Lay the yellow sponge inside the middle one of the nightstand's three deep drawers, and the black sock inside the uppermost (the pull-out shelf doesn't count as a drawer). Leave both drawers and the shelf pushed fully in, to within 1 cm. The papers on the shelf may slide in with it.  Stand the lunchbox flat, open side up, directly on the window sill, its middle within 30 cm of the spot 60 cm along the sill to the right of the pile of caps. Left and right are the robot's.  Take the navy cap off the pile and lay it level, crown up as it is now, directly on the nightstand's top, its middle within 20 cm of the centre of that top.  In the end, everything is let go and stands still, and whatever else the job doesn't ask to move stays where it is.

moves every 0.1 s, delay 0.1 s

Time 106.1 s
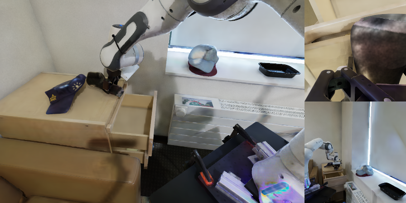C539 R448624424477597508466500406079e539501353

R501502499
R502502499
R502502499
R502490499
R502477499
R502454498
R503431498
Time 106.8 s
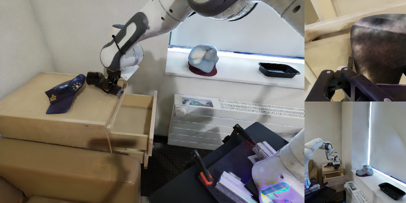C539 R447623424477597509466501406079e540501352

R505437496
R510453491497501497490
R513473488496501497490
R514488488496501497490
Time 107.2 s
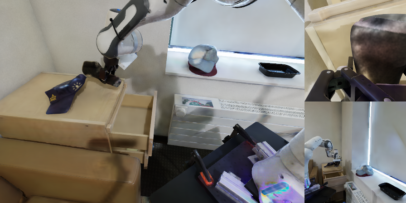C539 R444609426475596511466502406079e541494351

R513494489496501497490
R512493491497501498490
R510490493497501498490
R507489495
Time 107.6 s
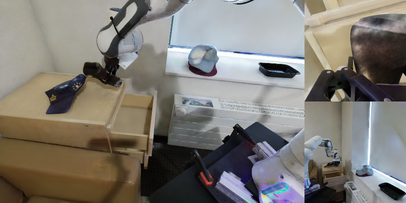C539 R446609424477597510466501406079e541492351

R504492497
R501496498
R499501498
R498504499
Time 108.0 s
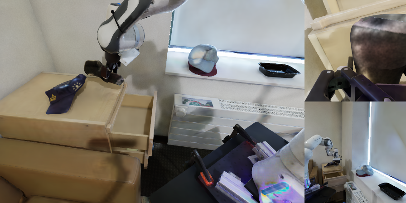C539 R448606424479597509465501406079e542488350

R497504500
R497502502
R496502503
R497502503
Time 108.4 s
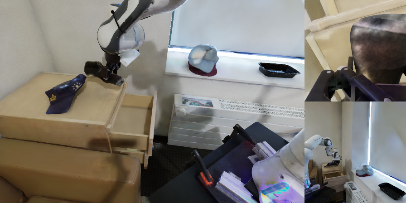C539 R449607423479597508465500406079e542488350

R497501503
R497501503
R497501503
R497501503
R497501503
R497502503
R497502502
R498501501
hold
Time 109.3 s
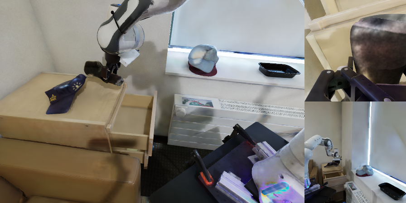C539 R448607423478597508465500406079e542489350

hold
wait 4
R509500492500508500490
R518499485499516499490
R528500478498523498490
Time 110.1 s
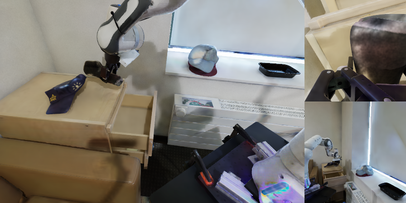C539 R447607423477597508463499407079e542489350

R536497473498527497490
R541492470498529497490
R544489469498530496490
R546488468498530496490
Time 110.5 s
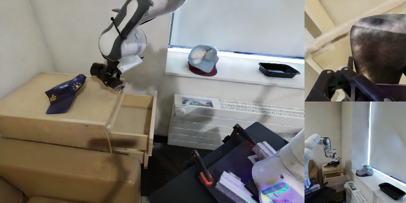C539 R453610418480597511441497419079e541484346

R546488468498530496490
R546489468498530497490
R546490468498530497490
R545491468498530497490
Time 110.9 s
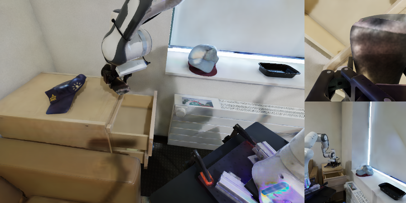C539 R461609411486598514421497439079e540476338

R545491468498530497490
R543494468498530498490
R542497468498530498490
R541506468498530498490
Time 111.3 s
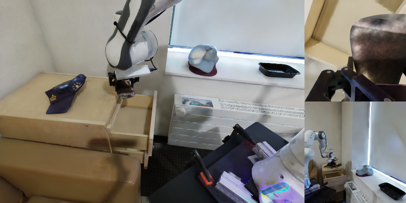C539 R471609403492598515407498463079e539470331

R540514469498530498490
R534525474499526498490
R528534480499522499490
R522541485499519499490
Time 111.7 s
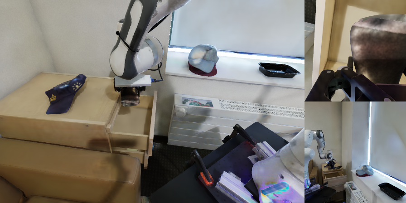C539 R479614396497599514401499489079e537469327

R517534492500514499490
R513537495500510499490
R509539497500508499490
R506544497500507499490
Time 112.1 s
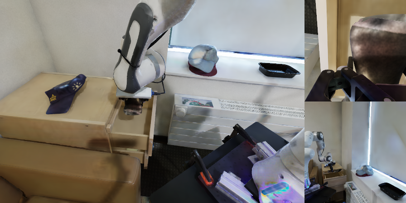C539 R484625393499599514400499501079e533475327

R502536498500506499490
R499540498500505500490
R498543499500504500490
R498547499500503500490
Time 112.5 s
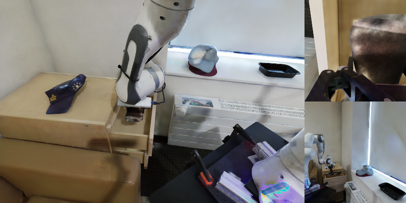C539 R485637392501599514400500504079e529483329

R498539500
R498541501
R498543501499503501490e496537516
R498545501499503501490e497539517
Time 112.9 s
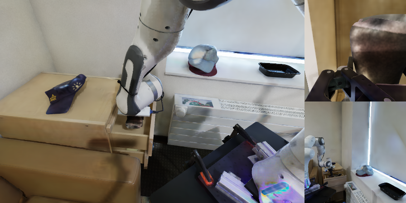C539 R485648392502599515400501504079e525492331

R499539502499503501490
R499536502
R498531502
R498527501
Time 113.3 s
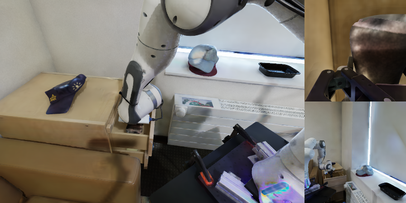C539 R485658392502599515400501506079e524501334

R498523501
R499520500
R499517500
R499512500
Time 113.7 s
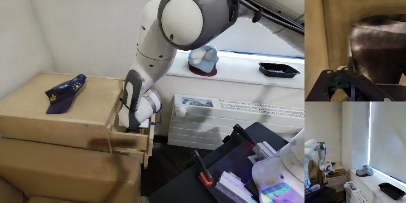C539 R485666392501599515400501506079e523508335

R500510500
R500510499
R501511499
R501512499
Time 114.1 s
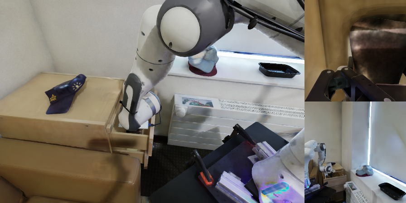C539 R485668392501599515400501506079e523510335

R501510499
R501507499
R501505498
R502504498
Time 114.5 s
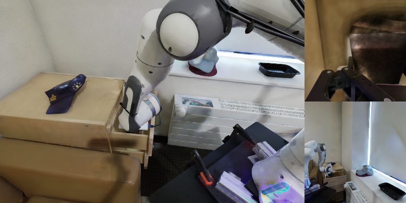C539 R484670393501599515400500506079e523512335

R502504498
R502503498
R502502498
R502501498
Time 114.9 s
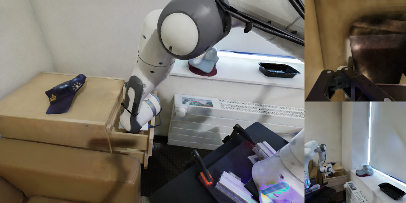C539 R484671393501599514400500507079e524513336

R502500498
hold
hold
hold
R501499499500500500514
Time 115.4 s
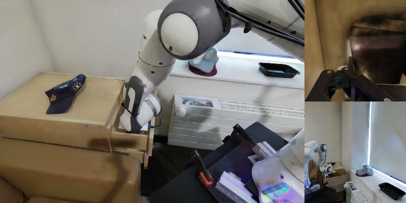C539 R485671392501599514400500507078e524513337

R501499499500500500511
R501499499500499500511
R500499500500499500505
R500498501
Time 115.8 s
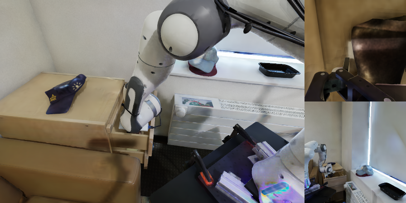C539 R485672392501599514400500507089e524513337

R499497501
R499497501
R500497501
R500497501
R500497501
R500498501
R501474498
R503451494
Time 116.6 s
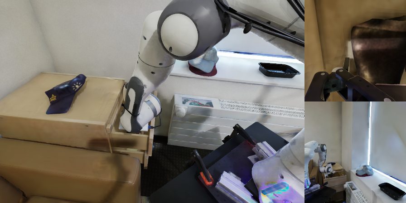C539 R485672392501599514400500507089e524513337

R505430491
R507417487
R515414483
R525415479498500498500
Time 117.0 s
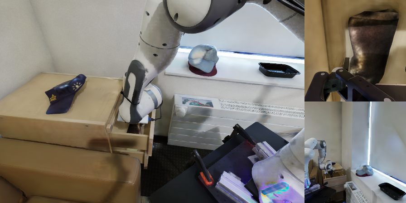C539 R483655392498599515400497506089e526498335

R540437478496500498463
R551457478495500498463
R558473481494500499466
R544486486495500500477
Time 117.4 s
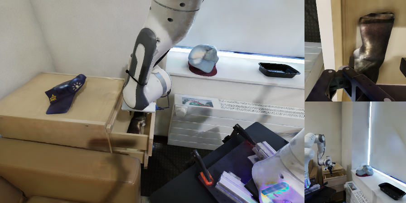C539 R491637388498599513400498506071e533480332

R540491489496500502487
R539494490496500503500
R542496489496500503500
R534496492497500502500
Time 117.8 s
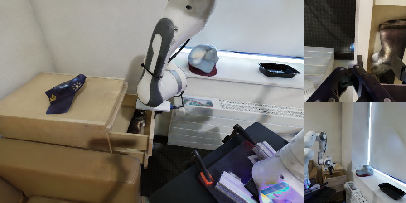C539 R505635385497600508400497506053e540474337

R535497493497500503500
R536498493497500503500
R541501492496500504500
R533500495497500503500
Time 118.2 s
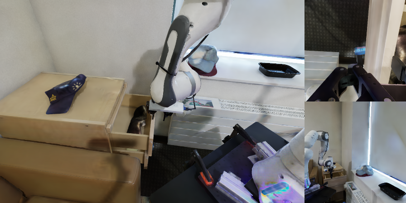C539 R516636382495600505400495506053e548472343

R530510496498501503500
R526520496498501504500
R525530495498500505500
R518528497498500504500
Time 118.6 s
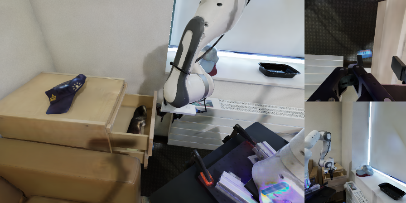C539 R527638380492600502401492506053e557472350

R511538500499501503500
R503545502499501503500
R497552503500501504500
R494546505500501504500
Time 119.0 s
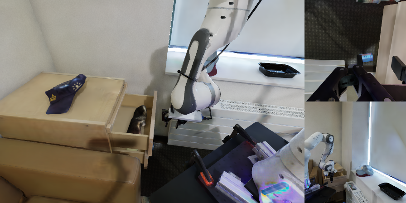C539 R532645378489599501401489506053e561478357

R495550507500501504500
R495553509500501504500
R495557509501501504500
R495549509501502503500
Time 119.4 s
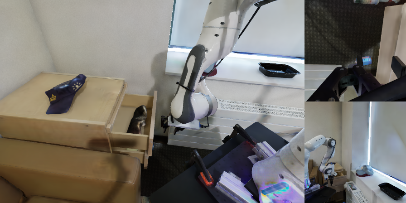C539 R531657378485599500401485505053e562491364

R496552507501502503500
R495554507501501503500
R495558507501501503500
R496550507501501503500
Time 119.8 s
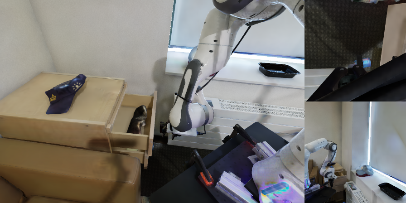C539 R530669378483598500402483506053e563504368

R497552507501501503500
R497555507501501504500
R498559507501502504500
R499550506501502503500
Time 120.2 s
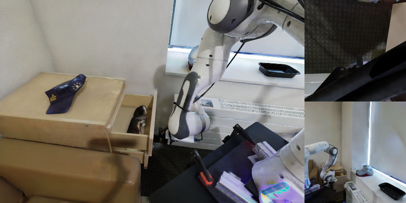C539 R529679378480598500402480505053e564515370

R496552506501502503500
R491554505501501503500
R489553506501501503500
R483545505
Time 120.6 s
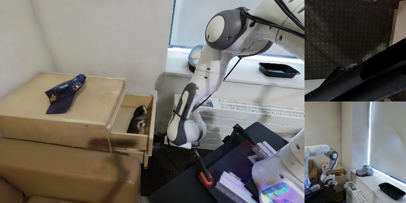C539 R528690379477597501403477506053e567527370

R477536504
R473525504
R471519504
R471515503
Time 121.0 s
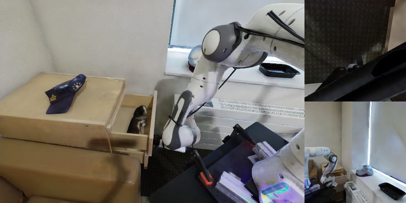C539 R521698380473596502404473505053e566537368

R467514502499502498500
R459513502499503498500
R451513503499503498500
R443513503499503498500
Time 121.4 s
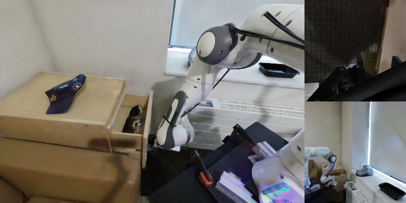C539 R513699381474597502404474504053e560537366

R451513502499503499500
R449513503500503499500
R448513502500503500500
R445512502499503500500
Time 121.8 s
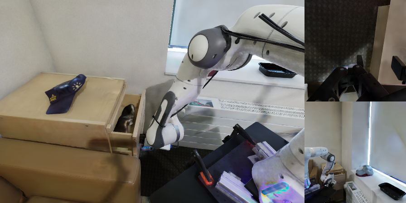C539 R501699382475597502403475504053e552538361

R455512502499503499500
R452512502499503499500
R452512502500503500500
R457512502500503500500
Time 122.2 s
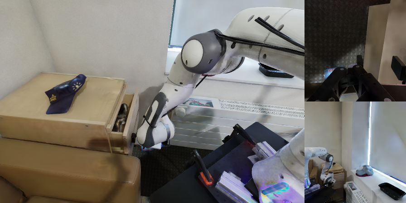C539 R490699383475597501403475504053e546540357

R460512502500503499500
R464512501500503499500
R473512501500503499500
R477512501500503499500
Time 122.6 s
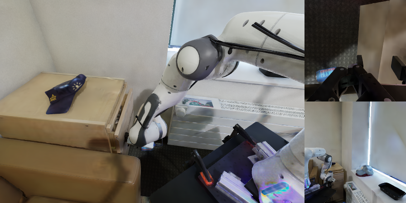C539 R481699383474597501403474504053e543542353

R480511501500503499500
R482511500500503498500
R482511500500503498500
R483511500500503498500
